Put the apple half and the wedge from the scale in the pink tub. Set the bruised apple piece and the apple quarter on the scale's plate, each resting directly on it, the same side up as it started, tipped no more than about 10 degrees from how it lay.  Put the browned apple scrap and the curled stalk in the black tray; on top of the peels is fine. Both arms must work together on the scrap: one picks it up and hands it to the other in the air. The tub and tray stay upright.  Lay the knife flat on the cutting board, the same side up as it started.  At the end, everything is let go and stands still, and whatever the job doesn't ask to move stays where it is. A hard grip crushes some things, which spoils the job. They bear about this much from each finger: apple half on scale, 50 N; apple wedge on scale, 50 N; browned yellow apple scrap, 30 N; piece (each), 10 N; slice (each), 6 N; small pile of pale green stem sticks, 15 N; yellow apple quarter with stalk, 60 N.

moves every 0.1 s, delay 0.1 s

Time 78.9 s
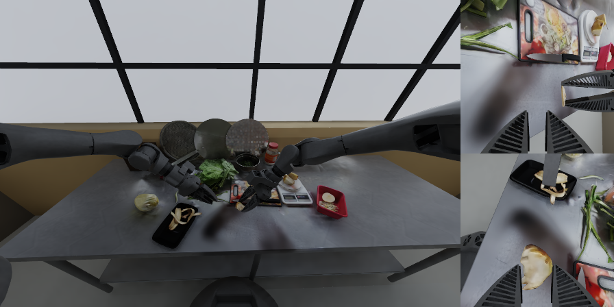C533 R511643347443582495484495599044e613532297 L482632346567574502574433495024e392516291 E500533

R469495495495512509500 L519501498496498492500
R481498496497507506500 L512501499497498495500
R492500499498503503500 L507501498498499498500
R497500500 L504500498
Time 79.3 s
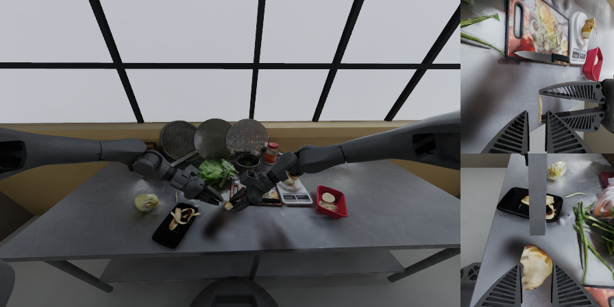C533 R499641345434575500499499600044e614536296 L488632345574568501568426500024e394519293 E500533

R499499502 L503499498
R498499501 L503499499
R498499501 L502499499
hold
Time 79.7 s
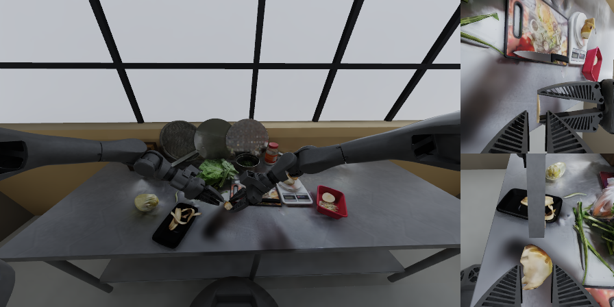C533 R499641345433575500500500600044e614537296 L489632345574567501567426500024e394520294 E500533

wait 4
L506505500
L512511499
L516515499
L517516499
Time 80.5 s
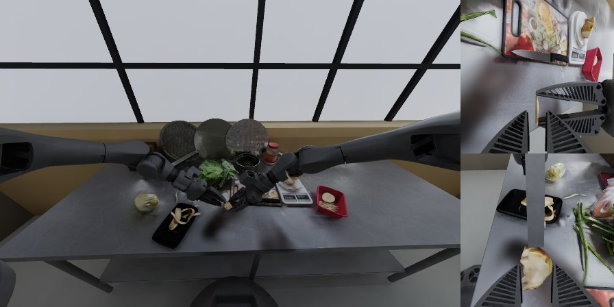C533 R499641345433574500500500600044e614537296 L492634345574567501567426501024e395521295 E500533

L515514499
L512512499
L507507500
L503503500
